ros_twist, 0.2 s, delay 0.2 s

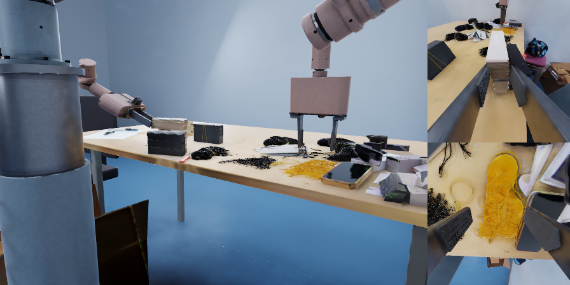R 549 -387 69, 6 1 -100, 6 -100 0, 80. L 435 168 101, 23 -88 -42, -97 -26 0, 31. Camera -251 -643 216, 78 60 -18, 61 -79 0

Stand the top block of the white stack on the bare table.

right_twist: {linear: {x: 0.000, y: 0.000, z: 0.000}, angular: {x: 0.00, y: 0.00, z: 0.00}}
right_gripper: {position: 0.081}
left_twist: {linear: {x: 0.005, y: 0.002, z: -0.001}, angular: {x: 0.01, y: 0.00, z: 0.02}}
left_gripper: {position: 0.021}
